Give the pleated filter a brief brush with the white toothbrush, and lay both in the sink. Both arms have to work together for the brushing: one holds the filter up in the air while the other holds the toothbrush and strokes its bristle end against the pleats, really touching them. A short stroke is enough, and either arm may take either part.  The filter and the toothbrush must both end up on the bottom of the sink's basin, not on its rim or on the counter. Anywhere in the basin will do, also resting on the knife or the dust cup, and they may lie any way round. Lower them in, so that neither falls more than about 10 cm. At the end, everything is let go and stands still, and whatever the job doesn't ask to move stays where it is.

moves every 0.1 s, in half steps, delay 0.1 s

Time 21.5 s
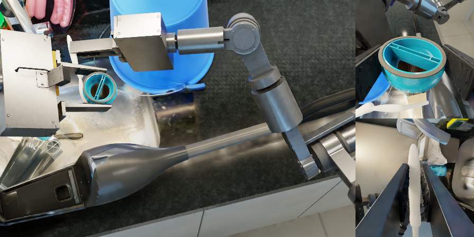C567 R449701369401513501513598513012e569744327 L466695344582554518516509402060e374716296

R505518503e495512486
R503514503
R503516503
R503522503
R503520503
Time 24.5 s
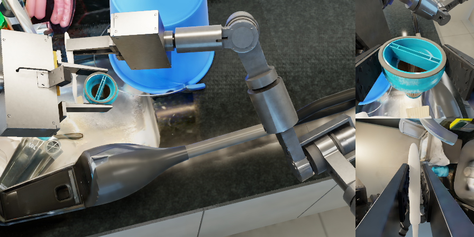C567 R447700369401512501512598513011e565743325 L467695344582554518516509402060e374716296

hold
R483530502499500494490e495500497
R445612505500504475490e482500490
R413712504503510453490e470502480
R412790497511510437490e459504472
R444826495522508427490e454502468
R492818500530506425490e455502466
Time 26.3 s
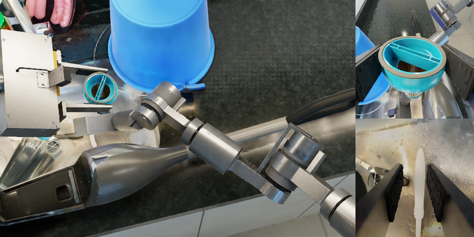C567 R438809373447580528584545532031e550743314 L467695344582554518516509402060e374716296

hold
hold
hold
R504488499
R507476498
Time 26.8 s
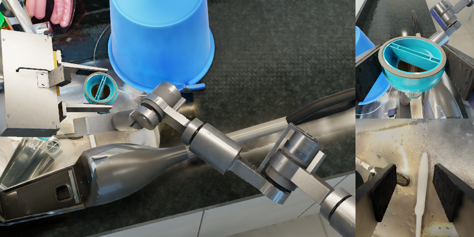C567 R438808373446580527583545532038e550743314 L467695344582554518516509402060e374716296

R505474497
R504488499
hold
hold
hold
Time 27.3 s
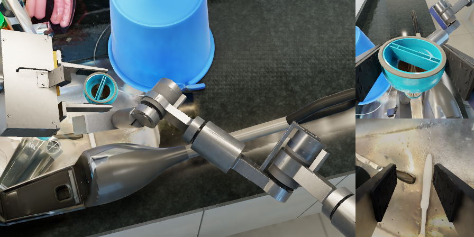C567 R438804372446580527583545532038e552744316 L467695344582554518516509402060e374716296

R501492496495502503500e506504501
R502468482481506512500e518508504
R507434469463510524500e531516509
R521398466451514532500e542520512
R540364469444514536500e553524513
R567336479445512540500e560526514
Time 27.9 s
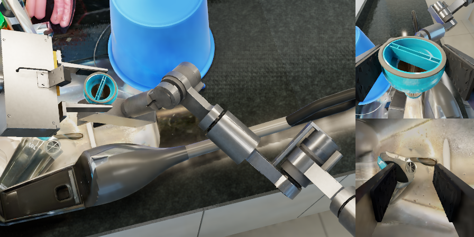C567 R441784366432573509574567508038e559747318 L467695344582554518516509402060e374716296

R595324488451508542500e569528512
R621328492460504540500e569526510
R633346493471502534500e564522507
R629378492481500526500e556518505
R605414490490500518500e544512504
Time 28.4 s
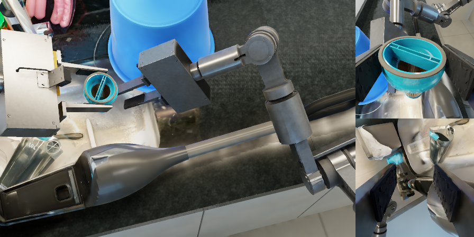C567 R470739361411544489545585475038e575753321 L467695344582554518516509402060e374716296

R565454493494500509500e526506502
R525484498e510502502
R504498499
hold
hold
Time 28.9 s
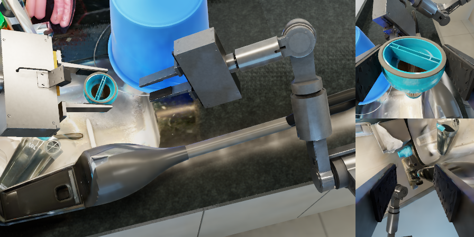C567 R482730361408538488540587471038e581754321 L467695344582554518516509402060e372717294

hold
L480556514488500499490e470518478
L428682534462496495490e411554425
L376778536447486491490e374570381
L383738517457482492490e400548396
L444604501480490497490e458518453
L490514500
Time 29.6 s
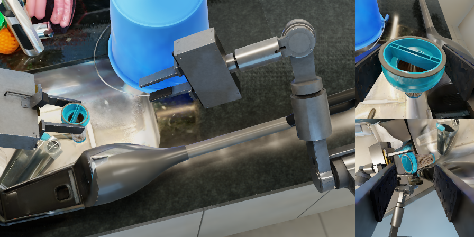C567 R482730361408538488540587471038e581754321 L445743350584554508523478405060e353727277

hold
hold
hold
L506510508500500498490e502504499
L522542528502498492490e512512503
L539584552504494491490e521520507
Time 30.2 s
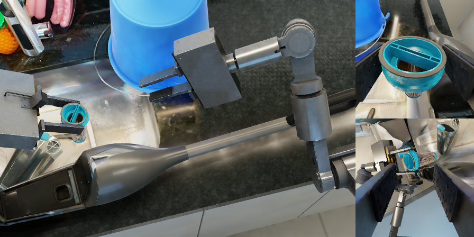C567 R482730361408538488540587471038e581754321 L446744352585553509524478405060e353728277

L544624566506492493490e530524511
L539654571509488498490e536526513
L526672564511486505490e536528511
L511668550512488509490e535526508
L500640533509490513490e529522507
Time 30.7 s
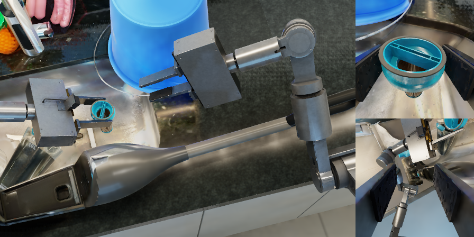C567 R482730361408538488540587471038e581754321 L454782370584550522532487406060e361734280

L496586516506492510490e518514502
L499532506e504504499
L500506502
hold
hold
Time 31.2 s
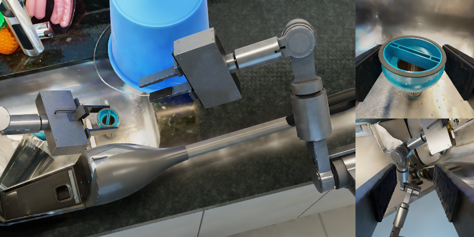C567 R482730361408538488540587471038e581754321 L455799373580554527537492407060e365737280

hold
L498500500500500500536
L500500500500500500536
L500500500500500500524
hold
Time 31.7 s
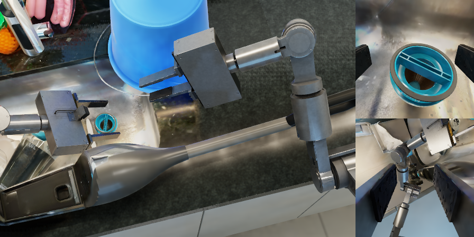C567 R482730361408538488540587471038e581754321 L455799373580554527537492407094e365737280

hold
hold
hold
L496488499
L492478498
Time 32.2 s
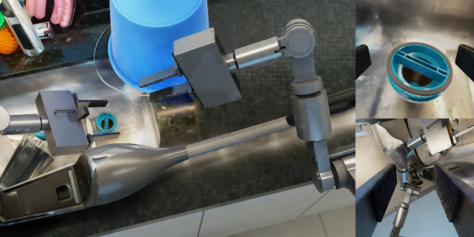C567 R482730361408538488540587471038e581754321 L455798373580553527537492407094e364737280

L488474497
L488474497e492506490
L490476498e496510489
L491476496
L495486497
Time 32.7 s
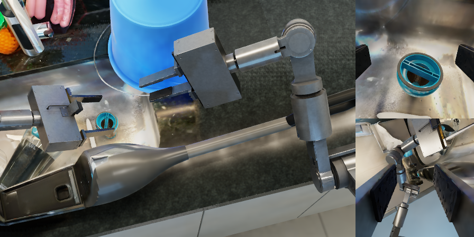C567 R482730361408538488540587471038e581754321 L452790373580553528537492407094e362736278

L496498501
hold
hold
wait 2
L483474510498500501500e495480511
L445416532490500508500e482438531
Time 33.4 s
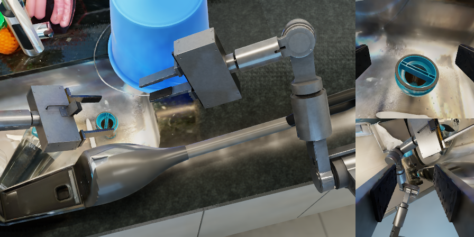C567 R482730361408538488540587471038e581754321 L451789372580554526536491407094e360733279

L417370544487498511500e476406541
L432386533491496510500e479422528
L472450514e489466510
L493492502
hold
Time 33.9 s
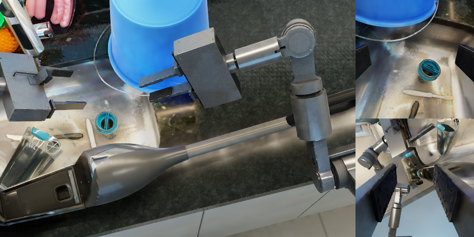C567 R482730361408538488540587471038e581754321 L437767380576561525540487409094e356719285

hold
hold
hold
hold
hold
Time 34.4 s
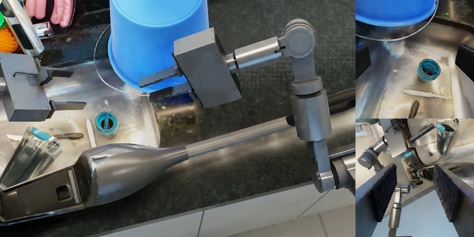C567 R482730361408538488540587471038e581754321 L437767380576561524539487409094e356719285

hold
hold
hold
hold
hold
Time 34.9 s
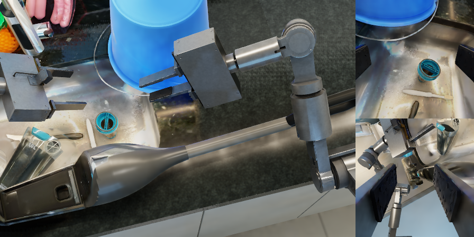C567 R482730361408538488540587471038e581754321 L437767380576561524539487409094e356719285

hold
hold
hold
hold
hold
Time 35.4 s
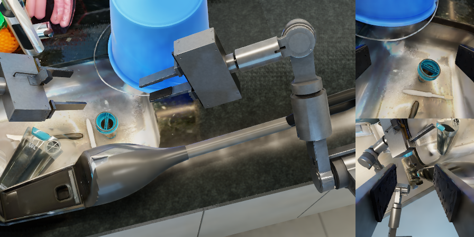C567 R482730361408538488540587471038e581754321 L437767380576561524539487409094e356719285

done
